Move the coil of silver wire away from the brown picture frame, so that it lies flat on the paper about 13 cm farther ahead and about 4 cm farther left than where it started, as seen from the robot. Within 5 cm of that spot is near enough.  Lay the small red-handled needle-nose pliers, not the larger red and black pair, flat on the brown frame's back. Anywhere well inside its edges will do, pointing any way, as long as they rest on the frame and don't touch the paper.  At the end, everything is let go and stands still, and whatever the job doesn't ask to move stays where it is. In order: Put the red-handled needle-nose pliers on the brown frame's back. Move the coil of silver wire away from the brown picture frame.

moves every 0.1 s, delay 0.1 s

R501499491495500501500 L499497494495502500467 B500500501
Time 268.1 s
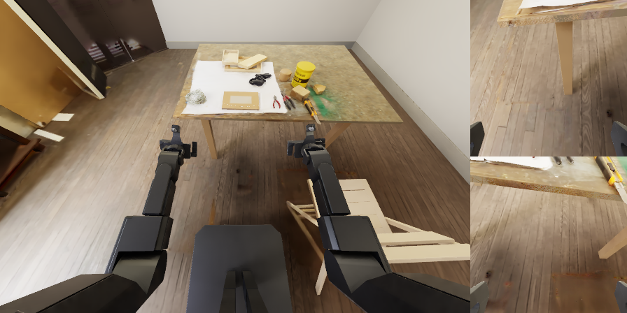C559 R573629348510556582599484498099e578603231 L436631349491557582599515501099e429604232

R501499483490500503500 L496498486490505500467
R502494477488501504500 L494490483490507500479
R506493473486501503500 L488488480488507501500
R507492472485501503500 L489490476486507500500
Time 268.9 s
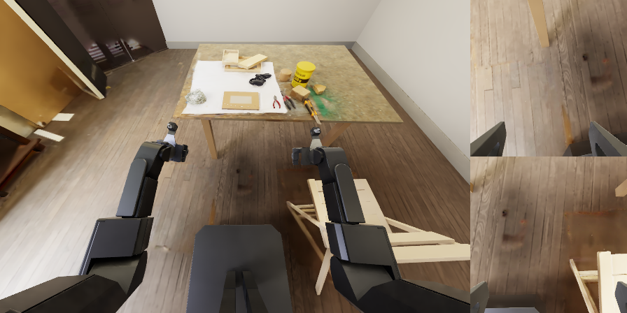C559 R573630329504586551600495500099e580603227 L437627334508583555597506477064e418600232

R505495487494500501500 L490493491494502501500
R504498484492500502500 L493496488492503500500
R506496486493501501500 L492494491494503501500
R506497488494501501500 L491492495496502501500
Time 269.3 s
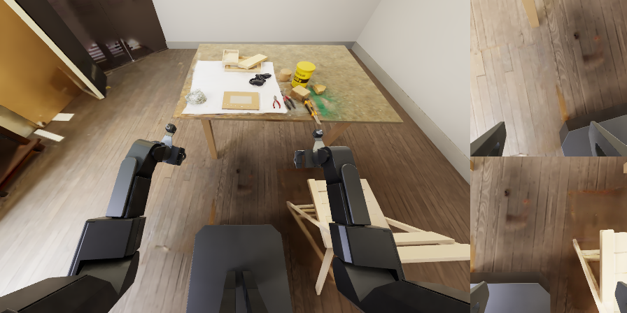C559 R574629323502592540600497500099e582602226 L436626329511589544595502470064e414598232

R504497492497500501500e514495498 L493493498498502500500e483491503
R505497493497500500500e516494498 L493493499498501501500e481489504
R504498491496499499500 L492495496497502503500
R499499491496499501500 L498495497497503500500
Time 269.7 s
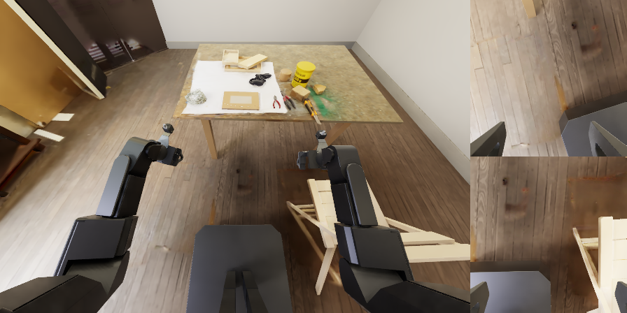C559 R576629319502594534600498499099e585601226 L434625326512591538595501468064e409596232

R498499491496499502500 L498495496497503500500
R500499493497499501500e515493499 L495496499e481488504
R502499496e515493499 L496497501e483489504
R503499497 L494498500500501503500
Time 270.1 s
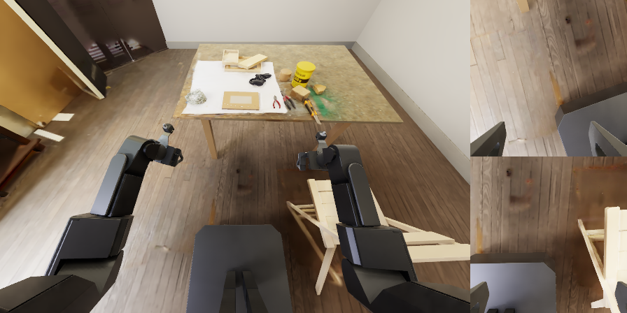C559 R575629317500596529600501499099e586600226 L434624325514593535594498466064e406594233

R499500498 L498497501
R498501498 L499498501
L499498502
L499499501
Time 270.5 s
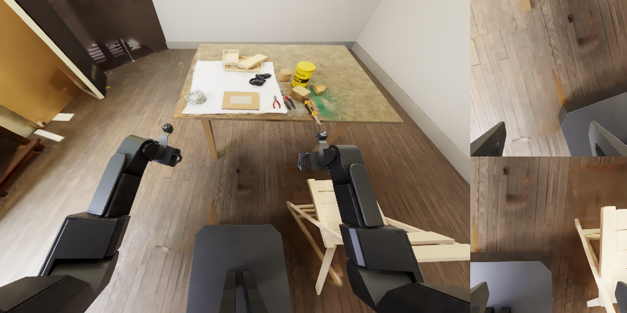C559 R576629317500596529600500499099e588599226 L434623325514593535594499465064e404592233

hold
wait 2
L498500500
hold
hold
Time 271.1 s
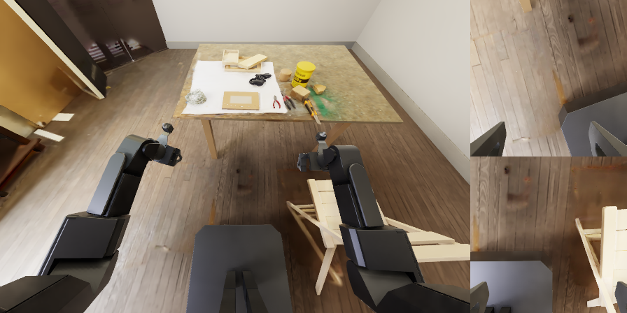C559 R575629316500596529600500500099e589599226 L434623325513593535594499465064e404592234

hold
B505501500
B510501500
B514502500
B518502500
B519503500
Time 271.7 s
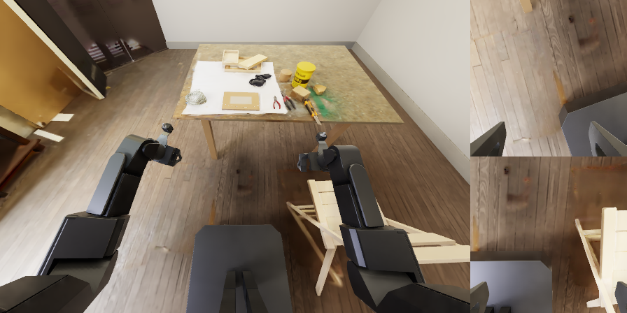C559 R576629316500596529600500500099e589599226 L434623325513593535594500465064e404592233

B520503500
B520503500
B520503500
B520503500
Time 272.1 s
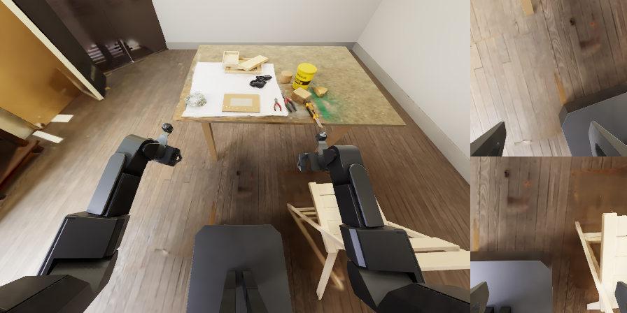C559 R575629316500596529600500500099e589599226 L434623325513593535594500465064e404592233

B520503500
B520503500
B520503500
B520503500
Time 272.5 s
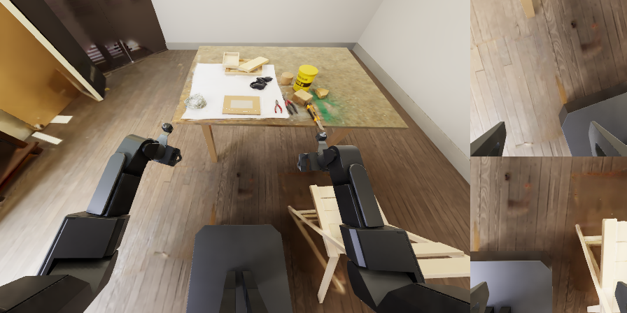C559 R575629316500596529600500500099e589599226 L434623325513593535594500465064e404592233

B520503500
B520504500
B520504500
B520504500
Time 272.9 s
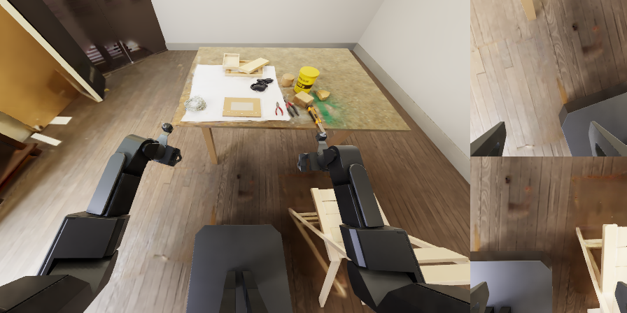C559 R575629316500596529600500500099e589599226 L434623325513593535594500465064e404592233

B520503500
B520503500
B520503500
B520503500
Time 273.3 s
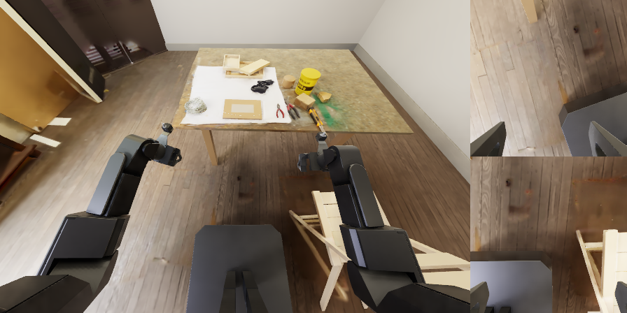C559 R575629316500596529600500500099e589599226 L434623325513593535594500465064e404592233

B520503500
B520503500
B520503500
B520504500
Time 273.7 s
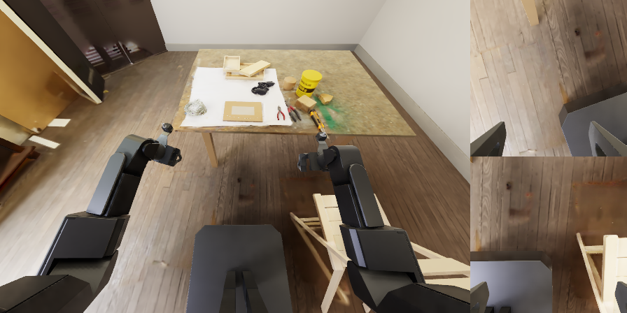C559 R575629316500596529600500500099e589599226 L434623325513593535594500465064e404592233

B520504500
B520504500
B520503500
B520503500
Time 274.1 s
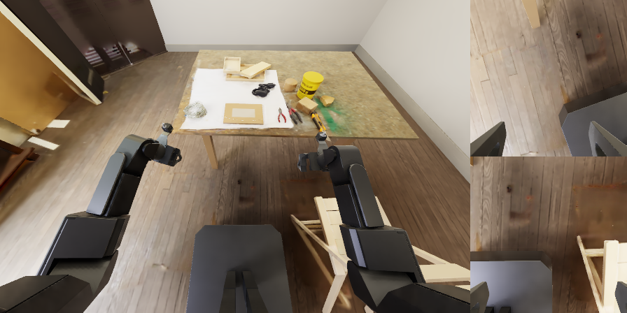C559 R575629316500596529600500500099e589599226 L434623325513593535594500465064e404592233

B520503500
B520503500
B520503500
B520503500
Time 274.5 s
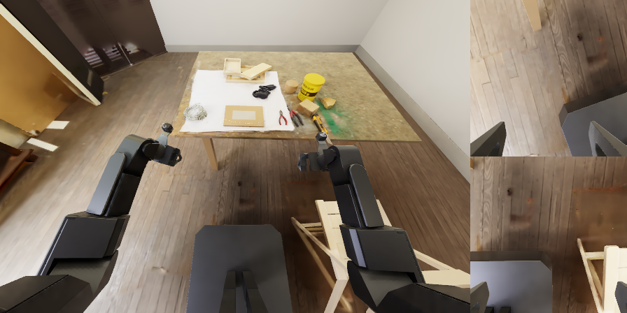C559 R575629316500596529600500500099e589599226 L434623325513593535594500465064e404592233

B520503500
B520503500
B520504500
B520504500
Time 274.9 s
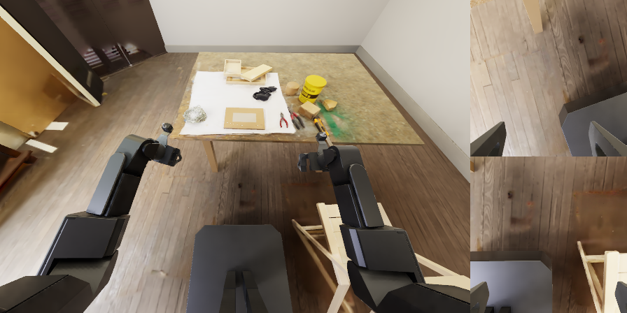C559 R575629316500596529600500500099e589599226 L434623325513593535594500465064e404592233

B520504500
B520503500
B520503500
B520503500
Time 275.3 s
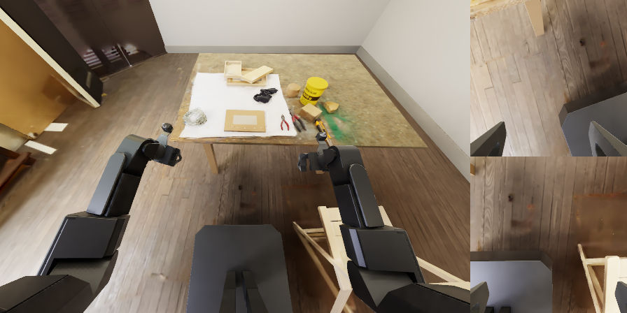C559 R575629316500596529600500500099e589599226 L434623325513593535594500465064e404592233

B520503500
B520503500
B520503500
B520503500
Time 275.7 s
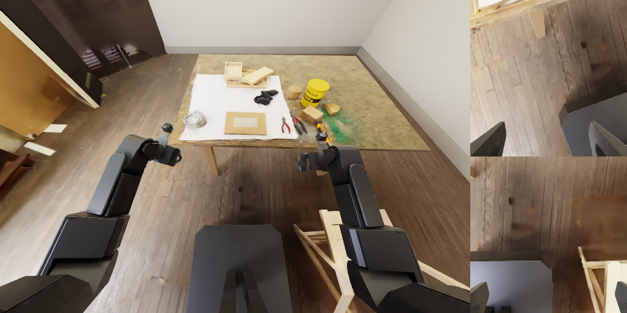C559 R575629316500596529600500500099e589599226 L434623325513593535594500465064e404592233

B520503500
B520504500
B520504500
B520504500
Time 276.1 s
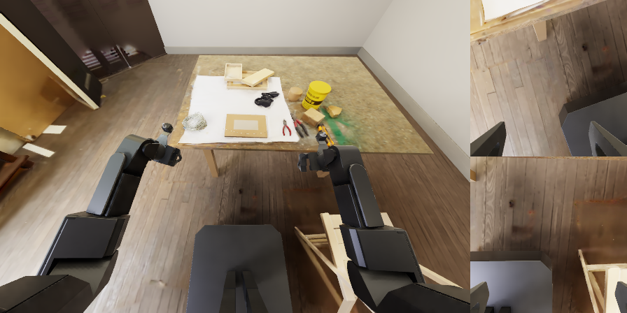C559 R575629316500596529600500500099e589599226 L434623325513593535594500465064e404592233

B520503501
B520503500
B520503500
B520503500
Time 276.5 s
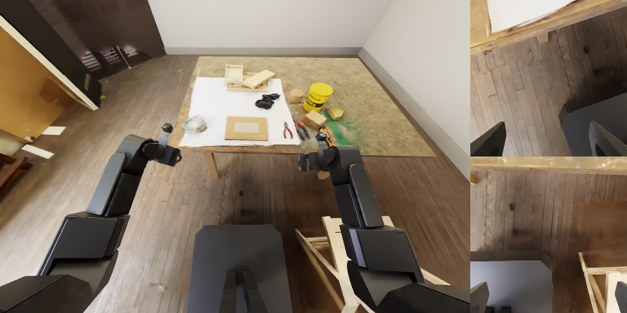C559 R575629316500596529600500500099e589599226 L434623325513593535594500465064e404592233

B520503500
B520503500
B520503500
B520503500
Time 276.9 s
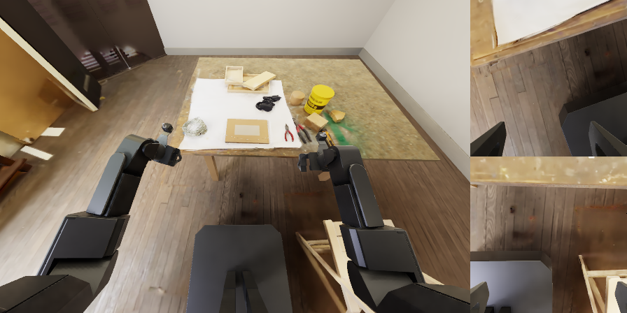C559 R575629316500596529600500500099e589599226 L434623325513593535594500465064e404592233

B520504500
B520504500
B520504500
B520503500
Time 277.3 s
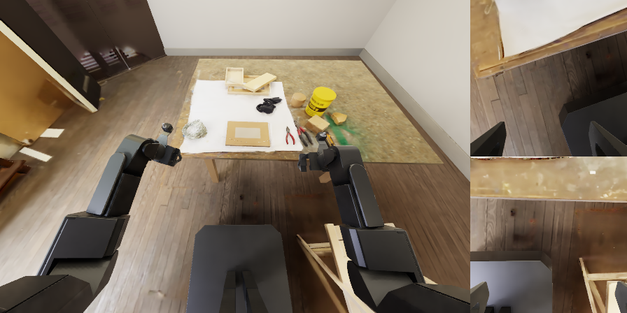C559 R575629316500596529600500500099e589599226 L434623325513593535594500465064e404592233

B520503500
B520503500
B520503500
B520503500
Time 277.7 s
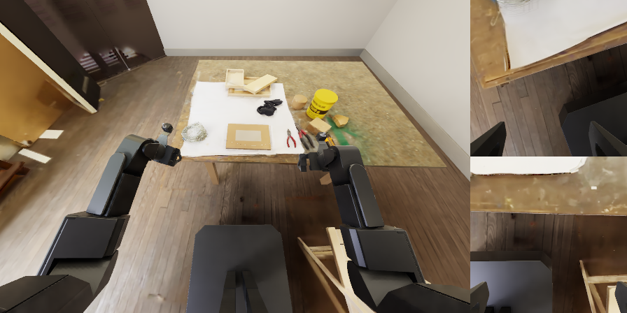C559 R575629316500596529600500500099e589599226 L434623325513593535594500465064e404592233

B520503500
B520503500
B520504500
B520504500
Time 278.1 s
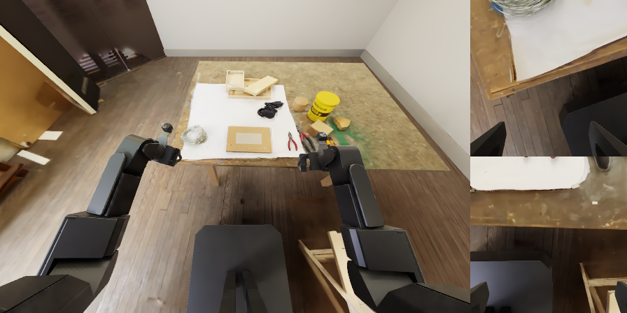C559 R575629316500596529600500500099e589599226 L434623325513593535594500465064e404592233

B520504500
B520503500
B520503500
B520503500
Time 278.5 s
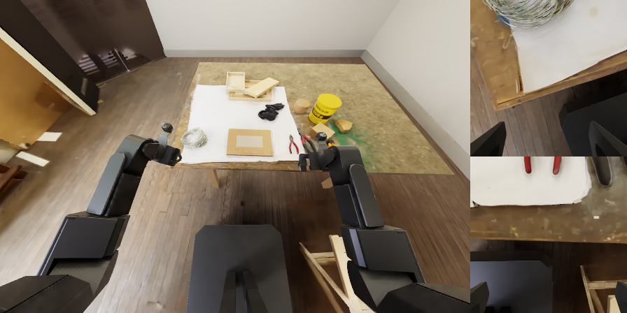C559 R575629316500596529600500500099e589599226 L434623325513593535594500465064e404592233

B520503500
B520503500
B520503500
B520503500
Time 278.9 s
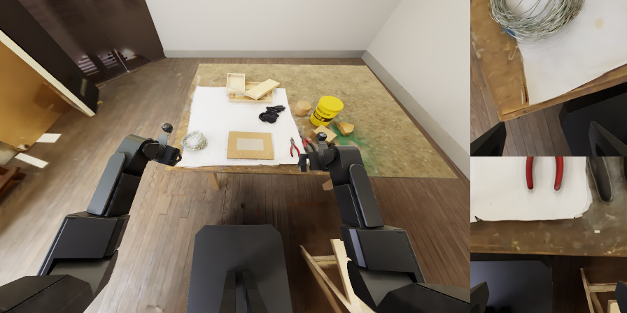C559 R575629316500596529600500500099e589599226 L434623325513593535594500465064e404592233

B520503500
B520504500
B520504500
B520504500
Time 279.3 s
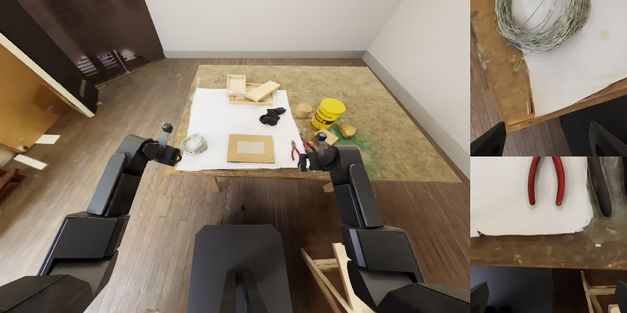C559 R575629316500596529600500500099e589599226 L434623325513593535594500465064e404592233

B520503500
B520503500
B520503500
B520503500
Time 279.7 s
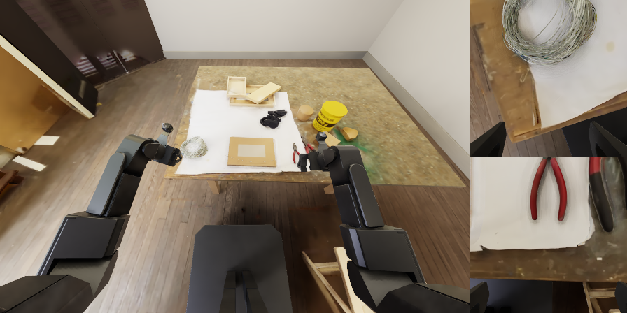C559 R575629316500596529600500500099e589599226 L434623325513593535594500465064e404592233

B520503500
B520503500
B520503500
B520503500
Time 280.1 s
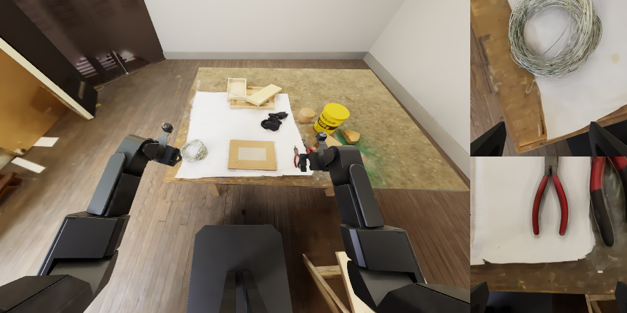C559 R575629316500596529600500500099e589599226 L434623325513593535594500465064e404592233

B520504500
B520504500
B520504500
B520503500
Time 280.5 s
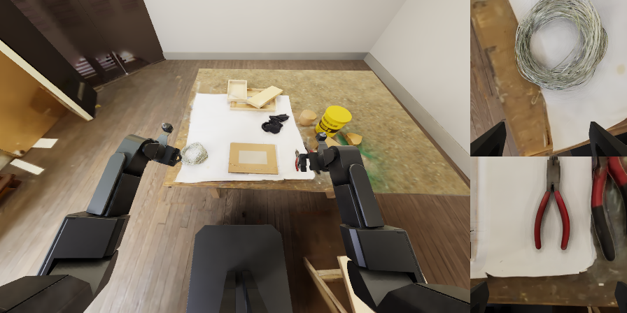C559 R575629316500596529600500500099e589599226 L434623325513593535594500465064e404592233

B520503500
B520503500
B520503500
B520503500
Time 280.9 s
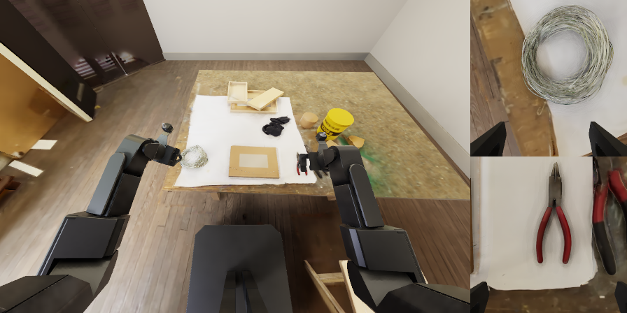C559 R575629316500596529600500500099e589599226 L434623325513593535594500465064e404592233

B520503500
B515503500
B510502500
B506502500
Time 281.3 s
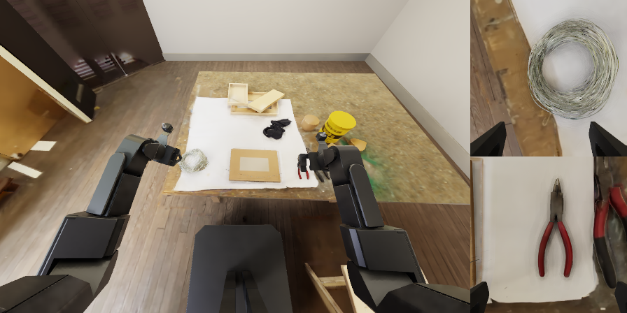C559 R575629316500596529600500500099e589599226 L434623325513593535594500465064e404592233

hold
hold
hold
hold
R501507508500501500460 L500509511496499501500
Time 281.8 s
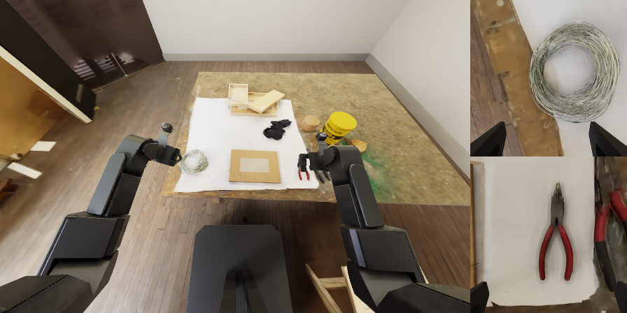C559 R575629316500596529600500500099e589599226 L434623325513593535594500465064e404592234

R503514516500501500460 L500519522493497502500
R501513512499501500460 L501516519495498501500
R501516516499501500480 L505521515493498500500e501495524
R501521521500501500495e505496520 L505528515492497501500e501493527
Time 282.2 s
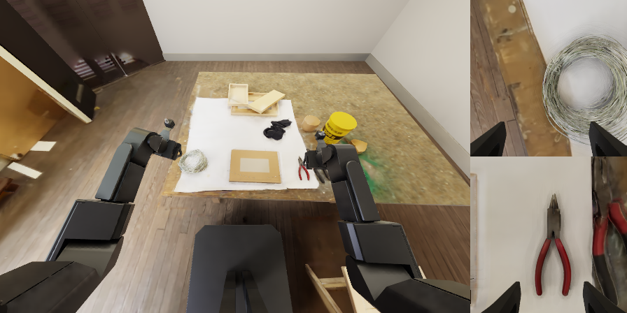C559 R577632321501595530600500499046e589599229 L432627332510595530595501468064e405591242

R501521520e506495521 L503524516493498501500
R502520514497500500500 L499520509496499501500
R505518511 L502522502
R503516511499502500500 L503523498
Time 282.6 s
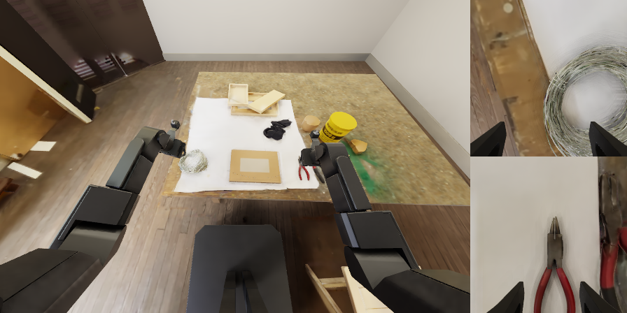C559 R577639327501595530600500497043e590598235 L432635337507597525595500470064e405590249

R500513509 L505517499e499498504
R498511505e502497508 L506514499e498497504
R497509503e503497506 L505511499
R498508502 L498508500
